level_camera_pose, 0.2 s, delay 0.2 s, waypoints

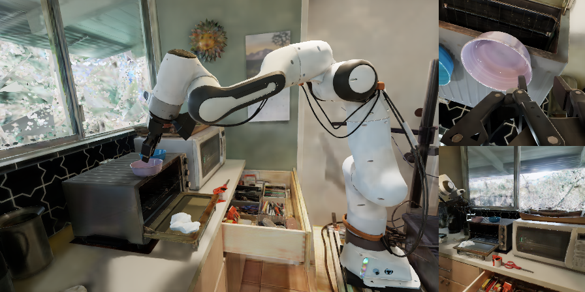R -244 183 692, -45 84 29, -11 27 -96, 37. Camera 757, -1 23 97, 100 5 0
R439546423455584529489527404037

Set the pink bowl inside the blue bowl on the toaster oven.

R434543423454583533487530406038
